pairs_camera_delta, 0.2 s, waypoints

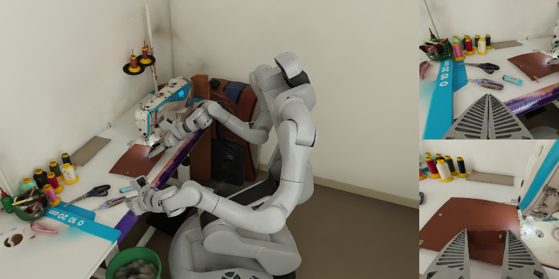R -292 57 1705, -76 47 45, 14 -56 82, 81. L -329 247 1341, -62 15 77, 67 -42 61, 0. Base. Camera 1057, 0 -83 -56

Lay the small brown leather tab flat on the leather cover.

R: position x=-10 y=+3 z=-5 rotation rx=+0.0 ry=+0.0 rz=+0.1 grip=-4 | L: position x=+0 y=+0 z=+0 | base forward=+0 left=+0 turn_left=+0.0
